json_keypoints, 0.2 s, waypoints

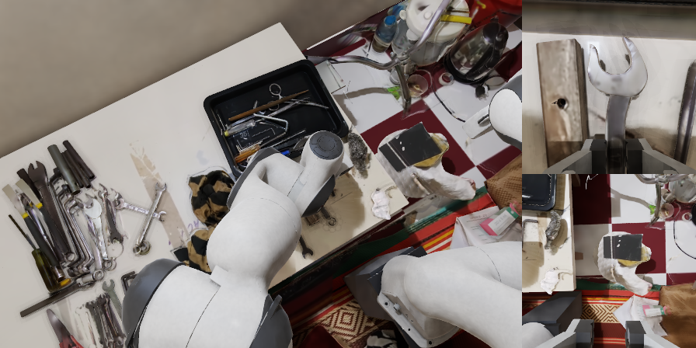R 219 -573 297, -1 0 -100, -6 -100 0, 23. L 336 -235 28, -4 1 -100, -4 -100 -1, 13. Camera 170 18 1015, 26 -15 -95, -50 -87 0
{"right": {"points": [221.0, -573.4, 417.4, 220.4, -551.4, 297.5, 218.0, -594.2, 297.3]}, "left": {"points": [341.1, -235.6, 148.3, 335.2, -250.8, 28.3, 336.4, -218.2, 28.5]}}

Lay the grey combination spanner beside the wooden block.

{"right": {"points": [221.2, -573.5, 417.5, 220.5, -551.6, 297.6, 218.1, -594.4, 297.5]}, "left": {"points": [338.7, -248.4, 138.6, 337.8, -257.9, 18.6, 338.5, -238.0, 18.7]}}
